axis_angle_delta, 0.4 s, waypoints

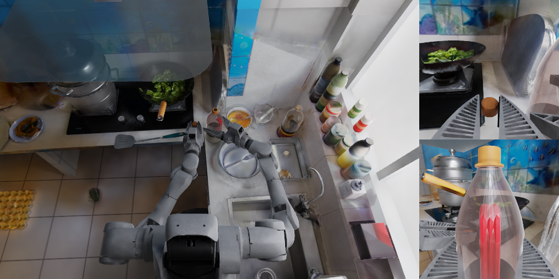R 658 -71 136, 64 74 -20, 76 -65 1, 105. L 662 23 117, 94 -4 -35, -4 -100 0, 30. Camera -92 -32 1322, 48 -2 -88, -1 -100 2

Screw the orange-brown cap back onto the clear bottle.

right position: 0.0 0.0 0.0; rotation: 0.47 -0.57 -0.67 0.1; gripper: 6.5
left position: 0.1 -0.6 15.8; rotation: -0.35 -0.92 0.17 1.0; gripper: 0.0
